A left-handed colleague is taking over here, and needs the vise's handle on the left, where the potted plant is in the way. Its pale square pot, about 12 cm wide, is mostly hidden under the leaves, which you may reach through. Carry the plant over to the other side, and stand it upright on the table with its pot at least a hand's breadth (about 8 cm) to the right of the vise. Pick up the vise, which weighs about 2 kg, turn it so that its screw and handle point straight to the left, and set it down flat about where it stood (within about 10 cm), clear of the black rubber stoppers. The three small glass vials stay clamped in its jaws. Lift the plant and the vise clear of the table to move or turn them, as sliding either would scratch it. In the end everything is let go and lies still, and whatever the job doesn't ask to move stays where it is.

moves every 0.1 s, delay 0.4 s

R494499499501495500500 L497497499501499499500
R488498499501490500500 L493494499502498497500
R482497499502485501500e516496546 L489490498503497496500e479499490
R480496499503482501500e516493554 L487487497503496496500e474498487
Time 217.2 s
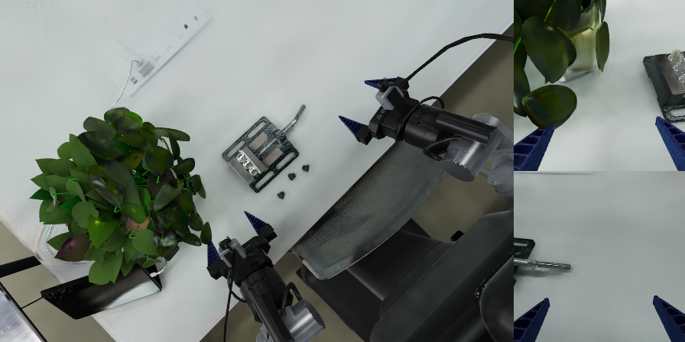C587 R554731307433557547559504581104e650688233 L481733232454558567581498558104e557689137

R479497499503481500500 L486486497503497495500
R478496499502482500500 L484484498505496494500
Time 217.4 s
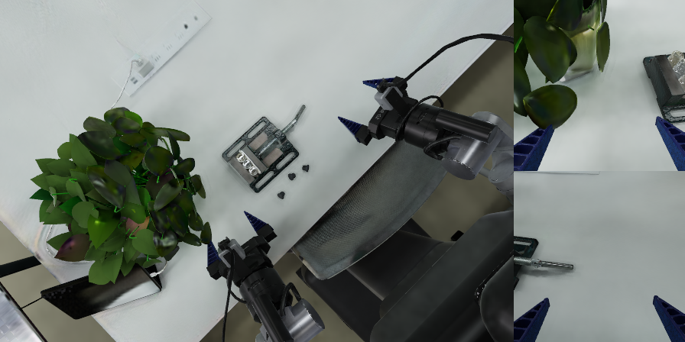C587 R552731306429557542553504585104e653687238 L480732232454558567580495559104e555689136

R478496499502482501500 L482484497505495495500
R477496499503481501500 L483484497504495494500
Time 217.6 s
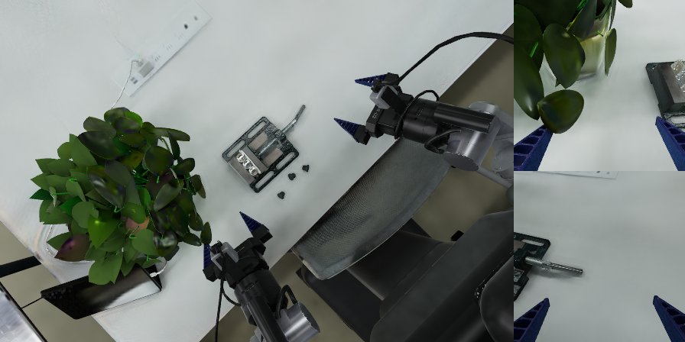C587 R548730305424555533541502591104e655686248 L477730231454558567578491562104e551688134

R478498500503481501500 L482484497504495494500e478498495
R478497500502482501500 L482484498505496495500e478497495
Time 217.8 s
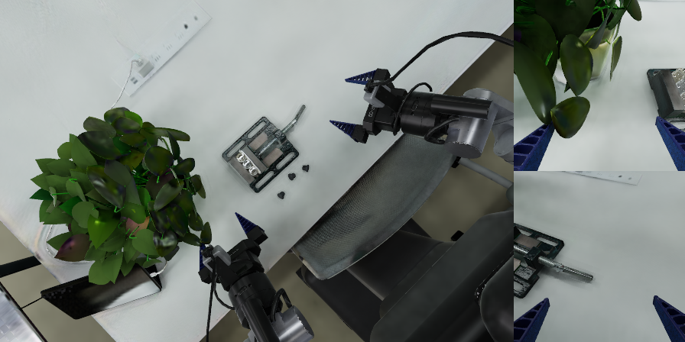C587 R543729305420555523528501596104e657684259 L475727231455558568576484563104e547688133

R477498498502482501500 L483486498504496494500
R474496496503482502500 L482487497504495493500
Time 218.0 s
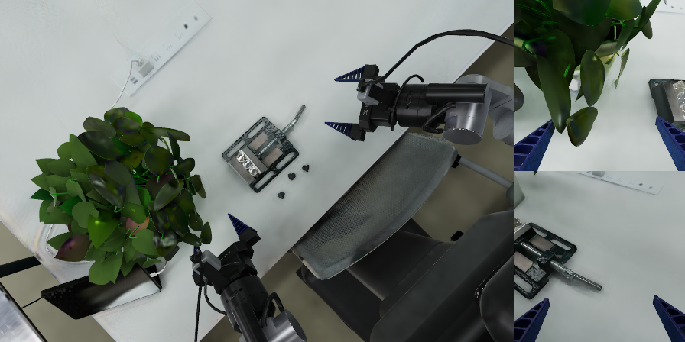C587 R538728304417554512514500599104e656681270 L472724230456558568572478565104e543688133

R471497494502482502500 L482486498504495494500
R468496491502482502500 L482488498504495494500
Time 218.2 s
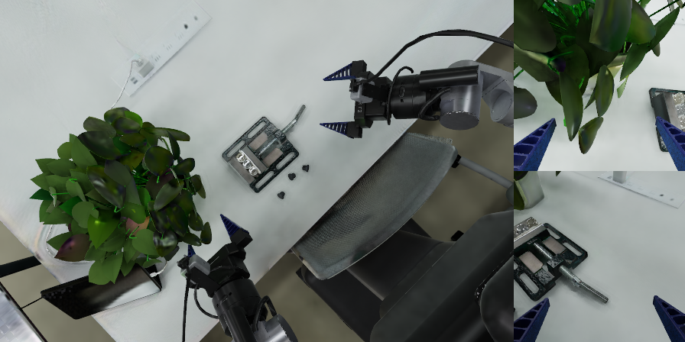C587 R534727303415553501500499600104e653677280 L468721230456557569570473566104e539688133

R467496488502485502500 L484489500504496495500
R468496485501488503500 L486492499503496495500
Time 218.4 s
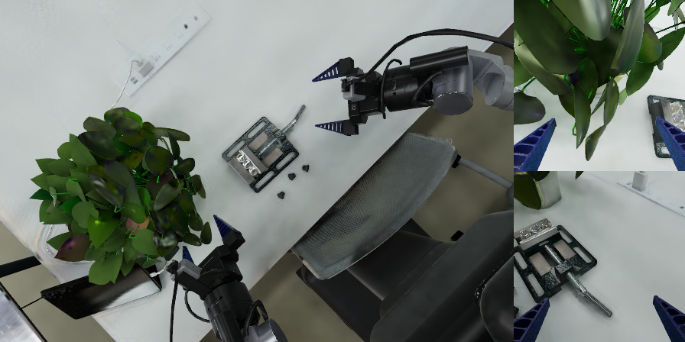C587 R528726302415551490487497599104e648675287 L465718230457558570566467568104e536688133

R470497484501489503500 L488493499503496495500
R471497482501492502500 L488493500502497496500
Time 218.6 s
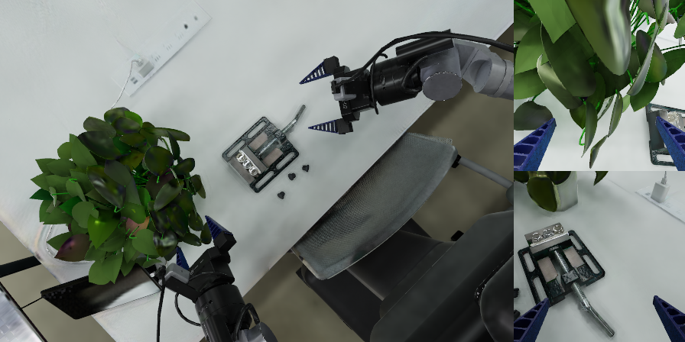C587 R522725300416550479473495596104e642674292 L462715230457557570562462569104e532688134

R471496480501495502500 L489493500502497496500
R471497478501495503500 L489492500503497496500
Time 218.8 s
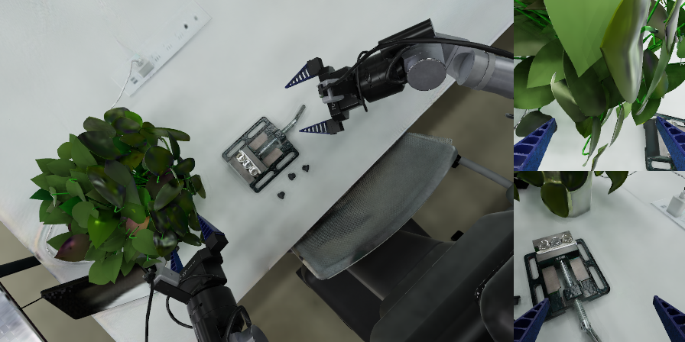C587 R515724296417548472464493593104e634676294 L459714230458557570558458570104e530688135

R481498486501497502500 L492496500502498497500
R482498486501498501500 L492496500501498497500
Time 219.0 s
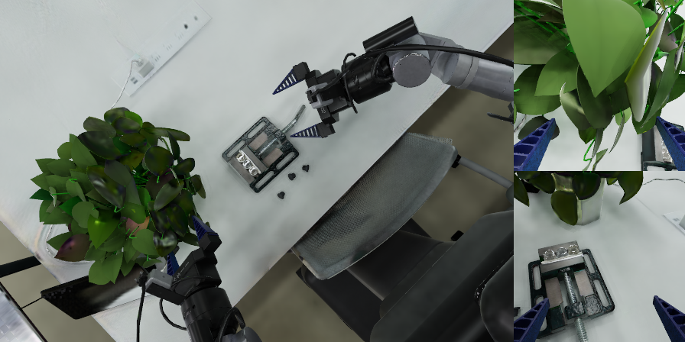C587 R509724293418547467459492591104e628677294 L457712230458558570555455570104e528688135

R476498480501499502500 L492495500502497496500
R471496475501499503500 L489493500503497497500
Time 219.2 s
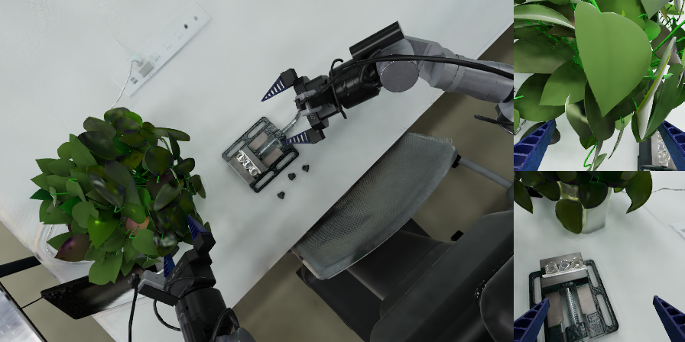C587 R503723288419546464455490589104e624678294 L455711230458557571552451570104e526688136

R483498484 L493497499501498498500
R483498485500499502500 L494497499501498498500
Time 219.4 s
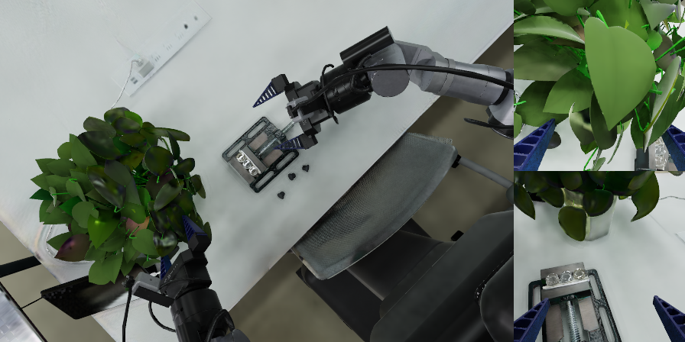C587 R500723286419546464455489588104e620679293 L454710230459558571550450570104e524688137

R480499483e484498501 L494497500501498498500
R480498482501499502500e484496502 L494497500501498498500
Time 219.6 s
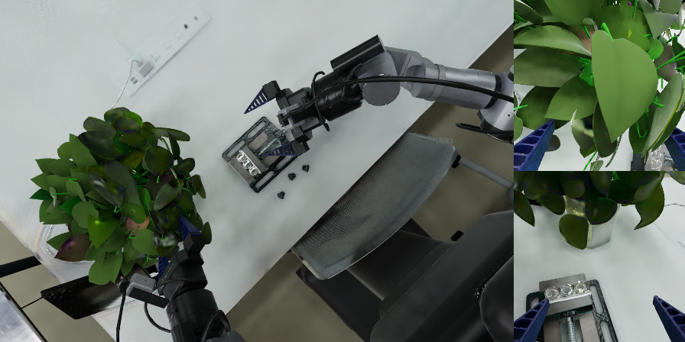C587 R494722281418544464454488588104e616680292 L452708230459557571548447570104e523688137

R485499487 L495497500501499498500
R490499490 L496498499
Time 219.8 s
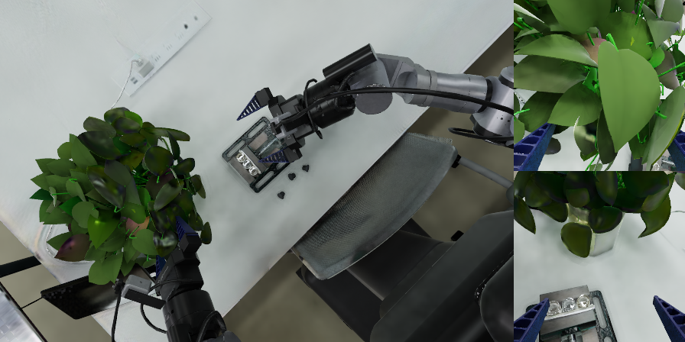C587 R491722278418543464454487588104e613681291 L451708230459557571546446570104e522688138

R491498492500499501500 L496498499501499499500
R491499493 L497499500
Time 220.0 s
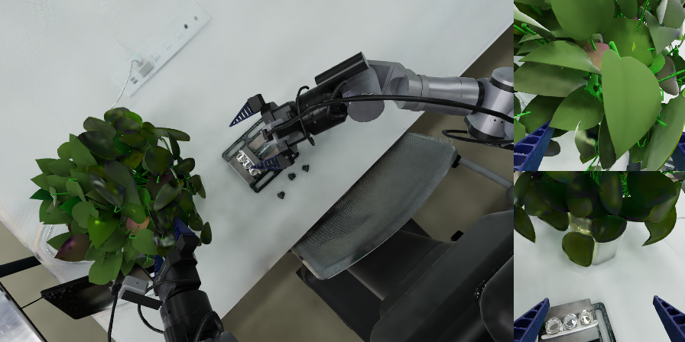C587 R487721275417542463454486588104e610680291 L450707231459557571544445571104e521688138

R492500493 L497499500500499499500
R494500495e495495504 L498499499
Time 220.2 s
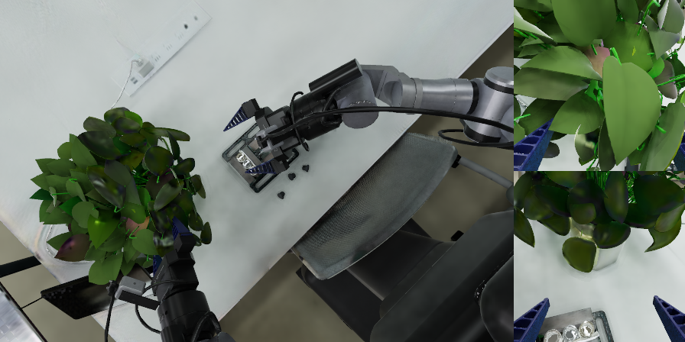C587 R485721272417542463454485587104e608680291 L449707231459557571544444570104e520688139

R495500496500500501500e496494505 L497499499501499499500
R496500497 L497499499
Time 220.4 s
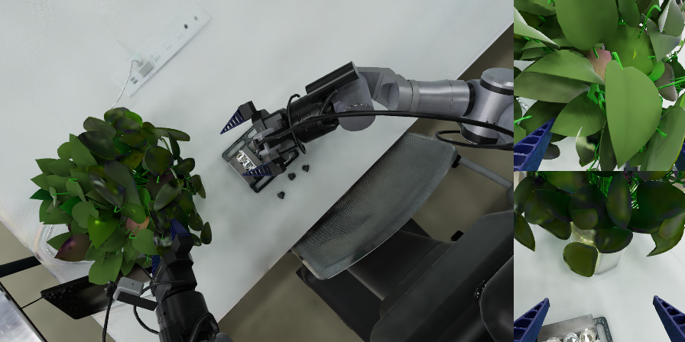C587 R483721271417542463453485587104e607680290 L448706231459557571543443570104e520688139

R496501496 L497499500
R494499496 L498499500
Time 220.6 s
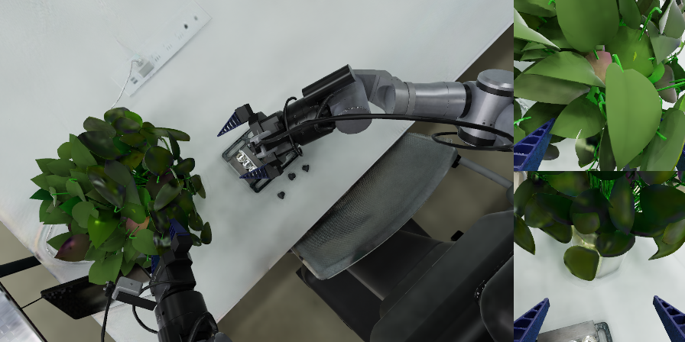C587 R482721269417541462453485587104e606680290 L448706231459557571543443570104e519688139

R496499497
hold
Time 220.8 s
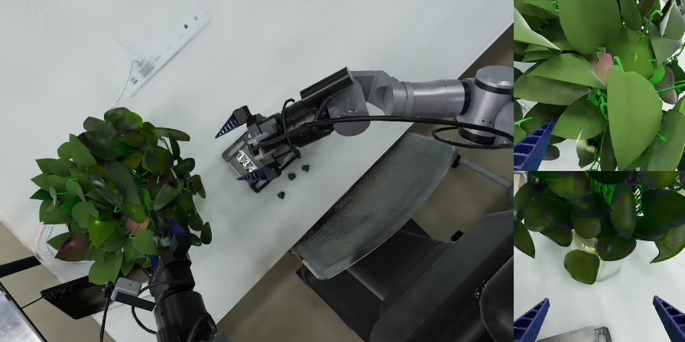C587 R481721269417541462453485587104e605679291 L448706231459557571542442570104e519688139

Re499496504
Re499496504
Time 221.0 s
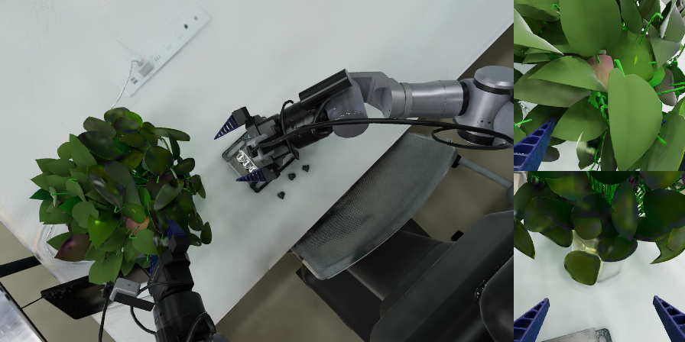C587 R480721268417541463453485587104e604679291 L448706231459557571542442570104e519688139

hold
hold
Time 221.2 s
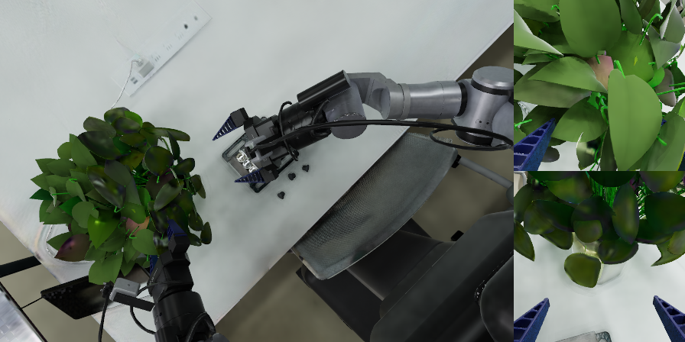C587 R480721268417541463453485587104e604679291 L448706231459557571542442570104e519688139

hold
R488506495501499500500 L494508509
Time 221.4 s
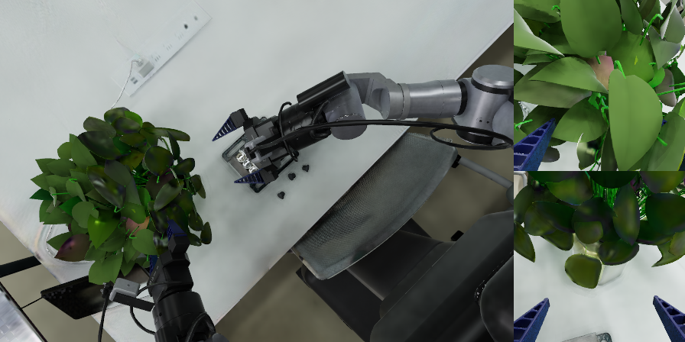C587 R479720268417541462453485587104e604679291 L447706231459557571542442570104e519688139

R476512489 L488516519500499499500
R470514485 L487520525
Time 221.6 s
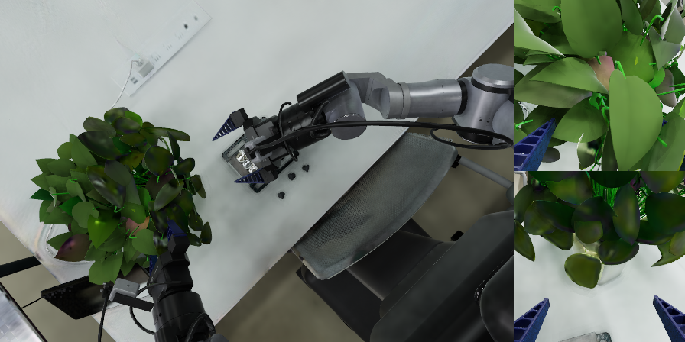C587 R479721268417541462453485587104e603678291 L447706231459557571541442570104e518688140

R470515487 L487521527
R479510491 L491516519
R481509491 L495513518
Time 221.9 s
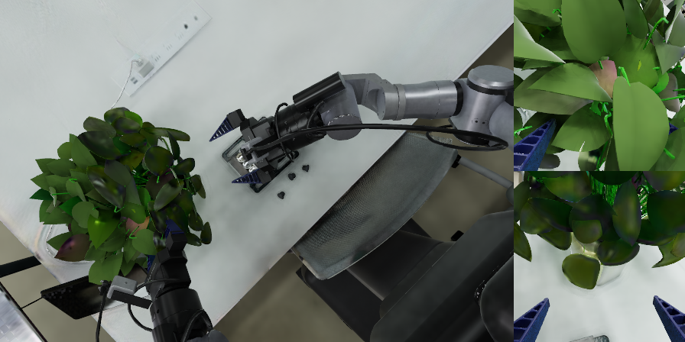C587 R475723265417541462452484586104e598679289 L444709234458557571541442571104e517689143

R477510488e474491489 L494514521
R480506487e477489493 L499511521
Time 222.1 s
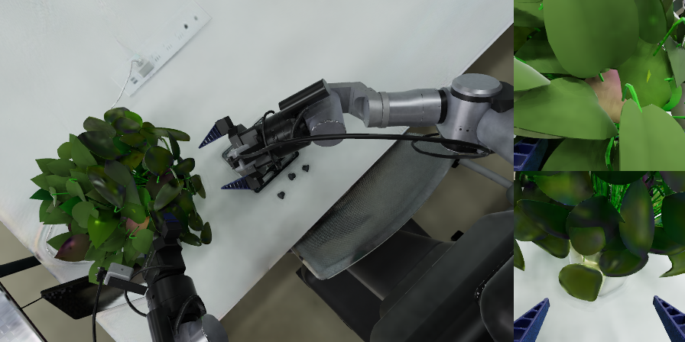C587 R468726263417541462452484586104e592679285 L441713239458557571540442571104e515689147

R487505490 L502507516
R492503492 L503503511
